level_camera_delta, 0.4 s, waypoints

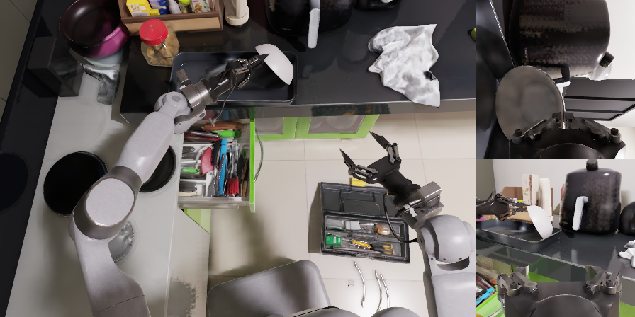R 221 812 347, -45 25 86, 88 -3 47, 88. L 4 761 584, 86 -4 52, -7 -100 3, 4. Camera 1004, -9 93 36, 100 10 0

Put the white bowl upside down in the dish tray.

L483504492492501514528
